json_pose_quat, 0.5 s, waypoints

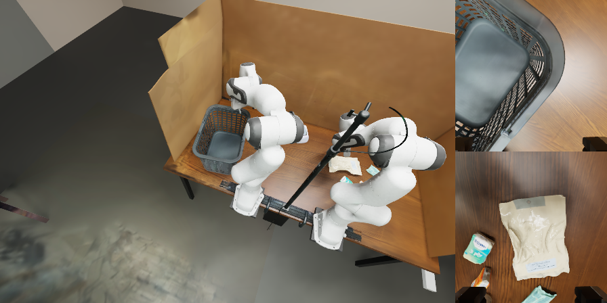R 440 -236 216, 2 -40 -92, 100 7 -1, 62. L 370 420 379, -13 -13 -98, 70 -71 0, 77. Camera -515 193 1300, 50 20 -84, 37 -93 0
{"right": {"position": [0.440, -0.236, 0.216], "rotation": [0.146, 0.668, 0.715, -0.141], "gripper": 0.062}, "left": {"position": [0.370, 0.420, 0.379], "rotation": [0.034, 0.921, 0.379, -0.086], "gripper": 0.077}}

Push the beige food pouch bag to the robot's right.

{"right": {"position": [0.427, -0.249, 0.273], "rotation": [0.185, 0.683, 0.682, -0.184]}, "left": {"gripper": 0.078}}
